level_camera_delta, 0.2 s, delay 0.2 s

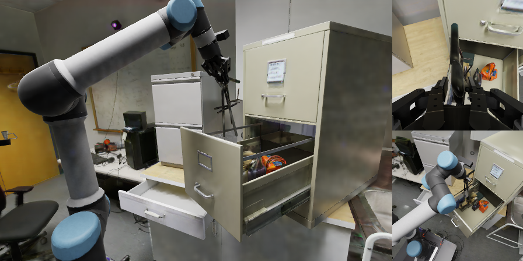R 108 -25 800, 40 83 37, 67 0 -74, 30. Camera 591, -1 22 97, 100 5 0

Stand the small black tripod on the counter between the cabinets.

R443431570502466498470
